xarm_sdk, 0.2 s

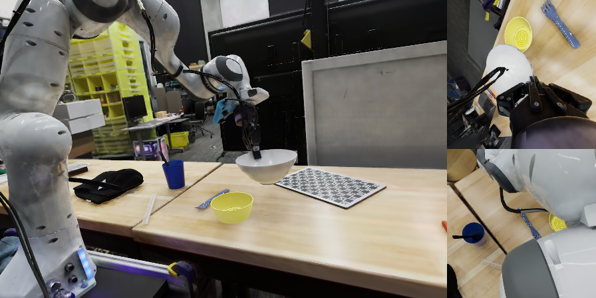R 451 -354 131, -40 -28 -87, 73 48 -49, 7. Camera -374 -594 371, 89 38 -23, 36 -92 -13
arm.set_servo_cartesian([451.1, -353.7, 130.9, -150.8, 0.5, 124.0])
arm.set_gripper_position(64)

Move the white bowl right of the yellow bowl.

arm.set_servo_cartesian([403.2, -413.5, 126.1, -151.6, -0.3, 115.0])
arm.set_gripper_position(0)
